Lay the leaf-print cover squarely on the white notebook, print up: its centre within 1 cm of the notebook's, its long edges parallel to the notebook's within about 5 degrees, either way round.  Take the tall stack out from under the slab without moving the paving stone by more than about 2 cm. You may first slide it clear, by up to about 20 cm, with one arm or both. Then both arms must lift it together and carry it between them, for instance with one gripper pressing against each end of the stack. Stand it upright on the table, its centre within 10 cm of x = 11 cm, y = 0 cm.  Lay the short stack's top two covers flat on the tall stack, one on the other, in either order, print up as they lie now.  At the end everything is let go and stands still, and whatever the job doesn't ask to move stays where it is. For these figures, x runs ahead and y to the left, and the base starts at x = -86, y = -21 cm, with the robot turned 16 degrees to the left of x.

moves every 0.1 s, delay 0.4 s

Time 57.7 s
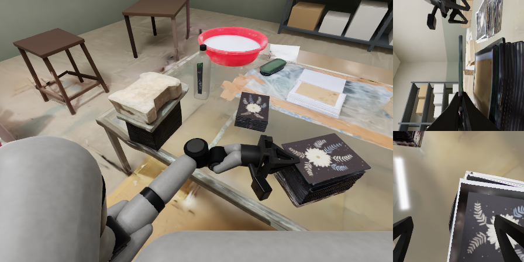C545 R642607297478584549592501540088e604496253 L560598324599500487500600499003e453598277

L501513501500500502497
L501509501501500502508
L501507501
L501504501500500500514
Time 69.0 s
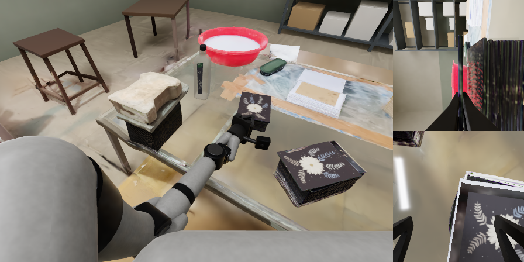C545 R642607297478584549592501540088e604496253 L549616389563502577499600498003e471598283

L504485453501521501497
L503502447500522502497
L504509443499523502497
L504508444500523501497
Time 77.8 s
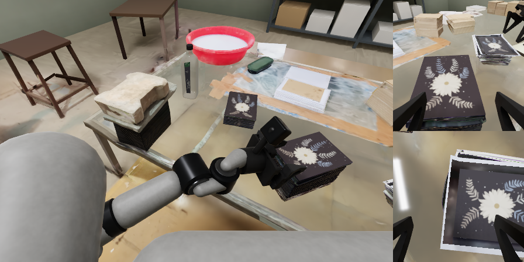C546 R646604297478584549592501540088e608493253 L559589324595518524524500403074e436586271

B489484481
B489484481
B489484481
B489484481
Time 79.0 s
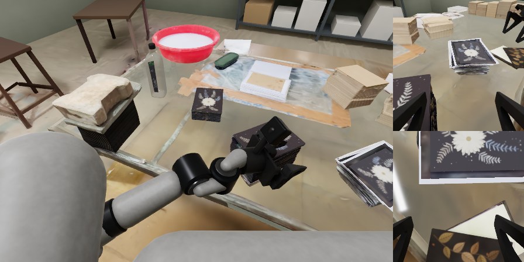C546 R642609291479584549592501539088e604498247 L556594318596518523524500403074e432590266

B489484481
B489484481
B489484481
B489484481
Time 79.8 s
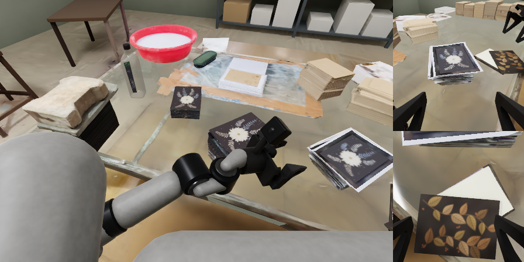C546 R643607293478584549591501541088e606496248 L556592318595518525525500403074e433588264

hold
hold
hold
hold
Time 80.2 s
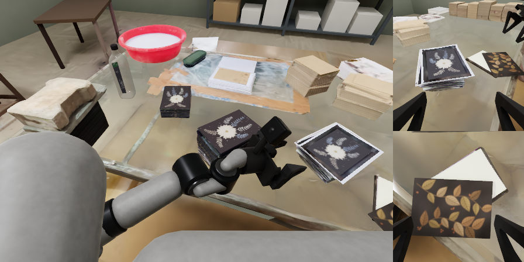C545 R645606295478584549592501539088e606495252 L558591322596518523524500403074e434587270

R498505497498502499500
R496509494497505499500
R491516489494509499500
R487523483491513499500
R483529477488517498500
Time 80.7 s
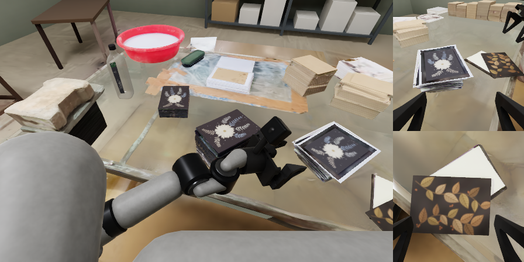C545 R645606295479585549592500539088e606495252 L557591322596518524524500403074e434587270

R482532475487519498500
R481532475487518498500
R482531476488518498500
R485530482491514499500
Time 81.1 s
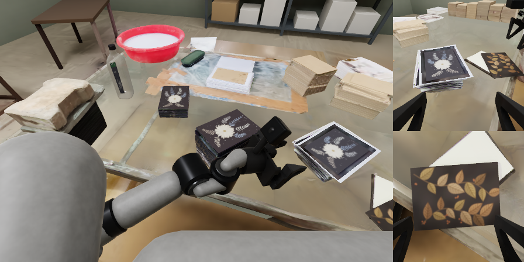C545 R642611292486588545596501529088e605494252 L557591322596518524524500403074e434587270

R487530489494510500500
R493531497497505500500
R496532502
R501522508
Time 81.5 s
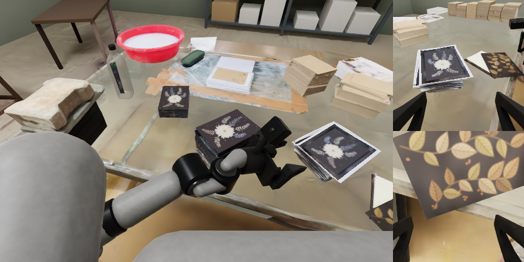C545 R636622282500595530600499502088e606495254 L557591322596518524524500403074e434587270

R506511510
R511504511500493500500
R516503508500486500500
R517503505499483501500
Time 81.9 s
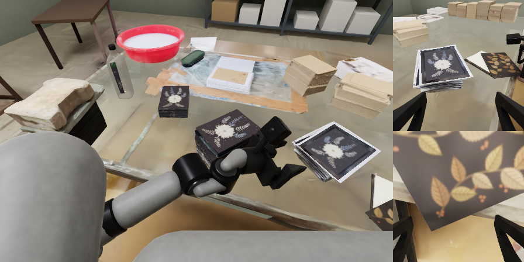C545 R632634280502597525600500494088e611503255 L557591322596518524524500403074e434587270

R515504506499484501500
R515503508500484501500
R514504508500483501500
R513504509500483501500
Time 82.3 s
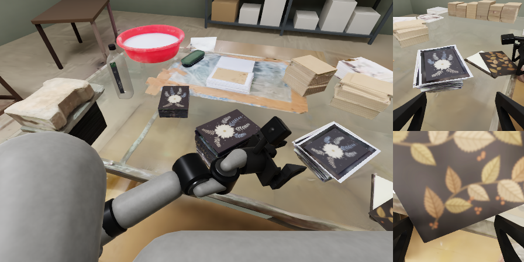C545 R637635284501597525600499503088e613506256 L557591322596518524524500403074e434587270

R512504510500483501500
R512504510500484501500
R513504510500484501500
R509504509500486501500
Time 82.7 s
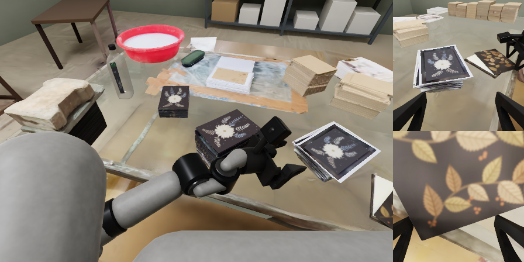C545 R644635286495597523597499526088e614508257 L557591322596518524524500403074e434587270

R506504508500488501500
R501504504500494501500
R499504501
R498504500
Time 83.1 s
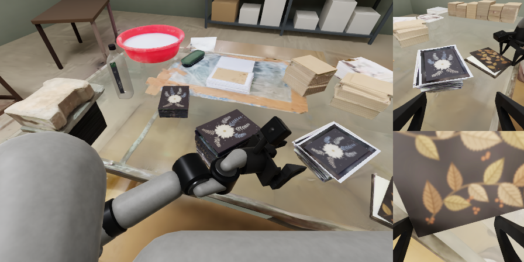C545 R651635291489597521587499549088e616512258 L557591322596518524524500403074e434587270

R498503500
R498503500
R498503500
R498503500
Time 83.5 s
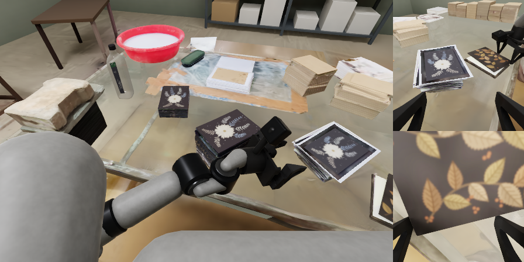C545 R652635293488597520583499556088e617514258 L557591322596518524524500403074e434587270

R499502500
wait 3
R502502495500497500500
R505503491500494500500
R510503485500488500500
R511503482499484500500
R513503490498487500500
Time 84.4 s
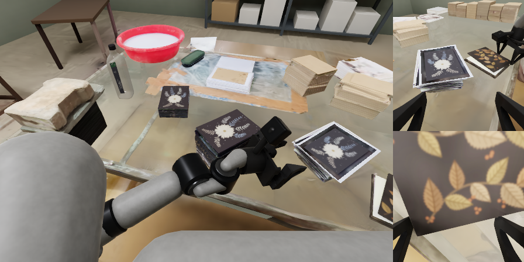C545 R652636293487597520583499556088e617515258 L557591322596518524524500403074e434587270

R512503503499490500500
R516502522500495500500
R520502532
R515503530
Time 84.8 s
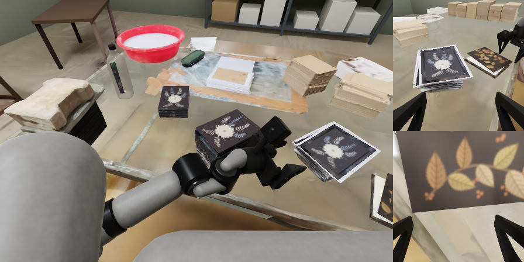C545 R656636288484597518572499570088e618517258 L558591322596518524524500403074e434587270

R507504522
R498505513499497501500
R495504509500493500500
R494502508500492500500
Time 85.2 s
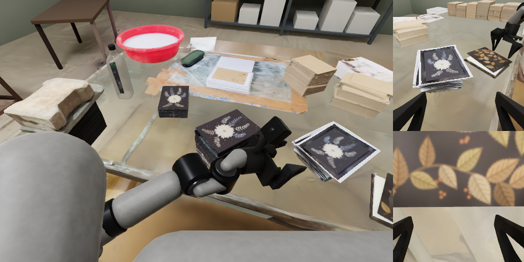C545 R663635298483597517566499575088e620523259 L557591322596518524524500403074e434587270

R494501507500492500500
R495501505500494500500
R497502502500496500500
R497502501
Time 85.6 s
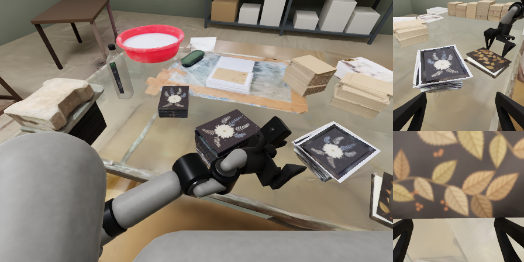C545 R663636304481597515562500578088e621526259 L557591322596518524524500403074e434587270

R498502501
R504501497
R509501494
R509494493
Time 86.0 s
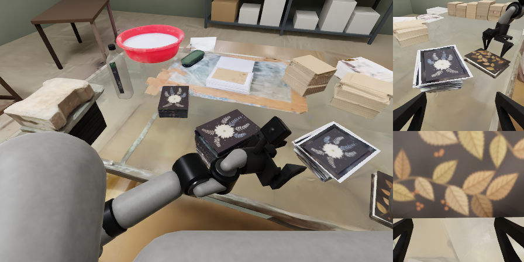C545 R661636306480597514556499583088e621527259 L557591322596518524524500403074e434587270

R505488496
R502475495500503501500
R502462498503505501500
R495460499506508503500
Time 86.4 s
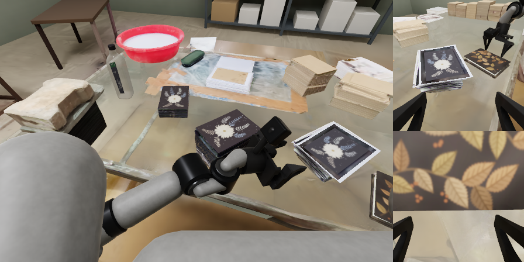C545 R663636305480597515556499583088e621527259 L558591322596518524524500403074e434587270

R488465499507512505500
R484470498508513507500
R485469499509513506500
R488469500508513505500
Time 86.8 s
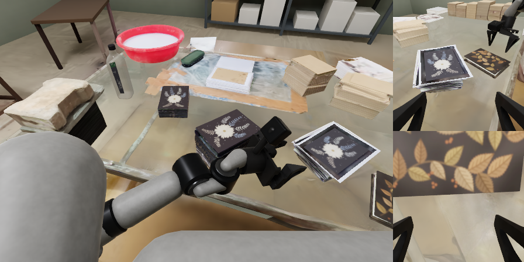C545 R663627301478596517560500580088e619521258 L557591322596518524524500403074e434587270

R488471500507512505500
R492478501506509503500
R494484500504506502500
R498491501503503501500
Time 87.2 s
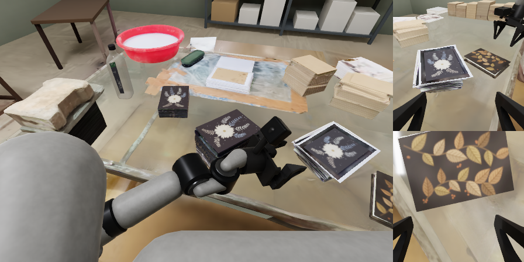C545 R656616299472591529573501568088e615510255 L557591322596518524524500403074e434587270

R500496501
hold
hold
hold
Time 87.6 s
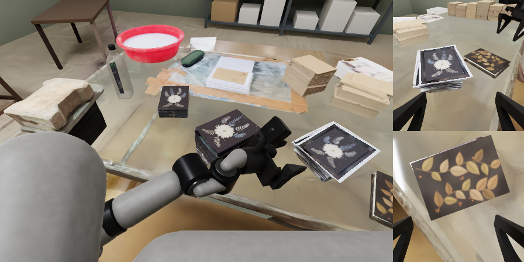C545 R652609298471588538580501560088e612503253 L557591322596518524524500403074e434587270

hold
hold
hold
hold
hold
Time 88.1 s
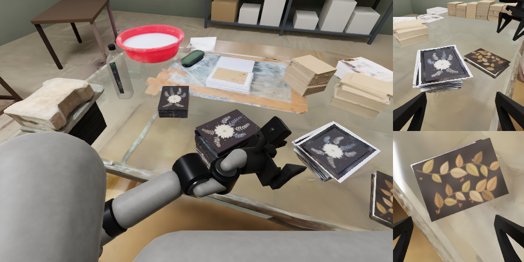C545 R652609298470587539580501559088e612503252 L557591322596518524524500403074e434587270

hold
hold
hold
hold
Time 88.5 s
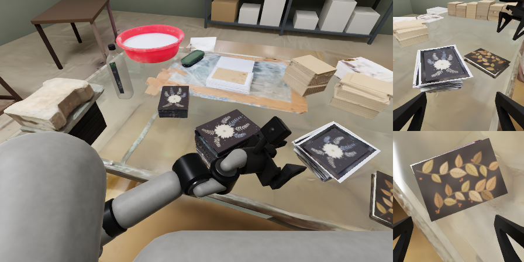C545 R652608298471587539581501559088e612503252 L557591322596518524524500403074e434587270

hold
hold
hold
hold
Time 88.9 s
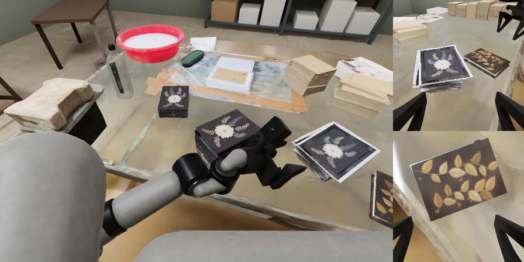C545 R652608299471587539581500559088e612503252 L557591322596518524524500403074e434587270

done
